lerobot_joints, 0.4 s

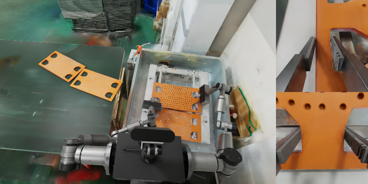R joints 158 -64 -103 -35 35 97 -96, 566 -450 8, 14 19 -97, 99 -12 12, 57. L joints -108 -126 146 -46 53 60 -72, 560 -63 5, 79 -10 -60, -14 -99 -1, 22. Camera -111 50 1177, 53 2 -85, 5 -100 1
{"right_j1.pos": 157.7, "right_j2.pos": -63.7, "right_j3.pos": -102.7, "right_j4.pos": -35.2, "right_j5.pos": 34.9, "right_j6.pos": 97.1, "right_j7.pos": -96.2, "right_grip.pos": 62, "left_j1.pos": -107.7, "left_j2.pos": -125.6, "left_j3.pos": 146.1, "left_j4.pos": -45.8, "left_j5.pos": 53.2, "left_j6.pos": 60.1, "left_j7.pos": -71.6, "left_grip.pos": 23}

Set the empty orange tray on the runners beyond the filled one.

{"right_j1.pos": 157.4, "right_j2.pos": -63.8, "right_j3.pos": -102.8, "right_j4.pos": -35.1, "right_j5.pos": 34.9, "right_j6.pos": 96.3, "right_j7.pos": -96.4, "right_grip.pos": 43, "left_j1.pos": -108.1, "left_j2.pos": -125.9, "left_j3.pos": 145.9, "left_j4.pos": -45.1, "left_j5.pos": 53.4, "left_j6.pos": 59.6, "left_j7.pos": -72.5, "left_grip.pos": 5}
